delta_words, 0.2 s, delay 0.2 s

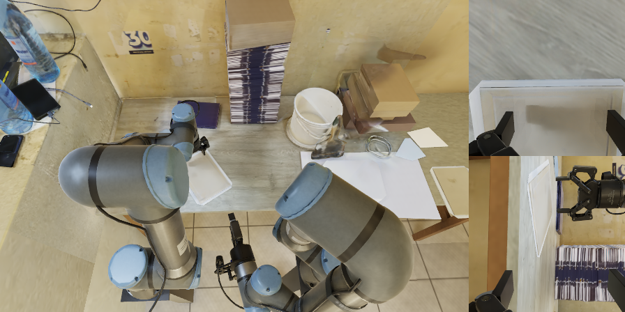R -3 962 306, -27 18 95, -5 -98 17, 88. L -164 1003 587, 1 100 0, 82 0 57, 87. Camera 1024, 1 86 52, 100 -1 0

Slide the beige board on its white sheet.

R right 0 L left 13 down 2 away 16 tipaway 0
